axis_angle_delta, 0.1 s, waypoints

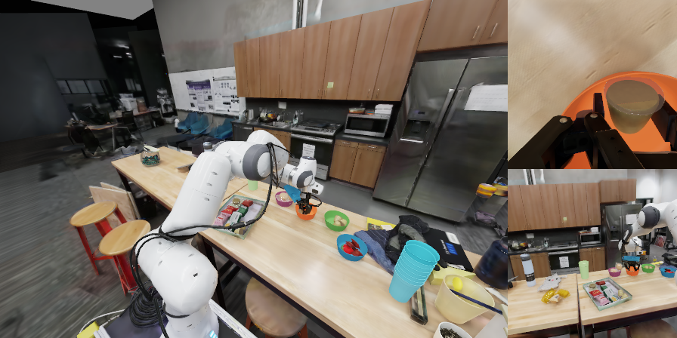R 668 -133 19, -3 1 -100, 73 68 -1, 46. Camera -127 -335 701, 75 49 -44, 52 -85 -5

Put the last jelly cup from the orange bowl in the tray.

position: 0.6 0.0 -0.4; rotation: -0.35 -0.94 -0.03 1.3; gripper: 4.5
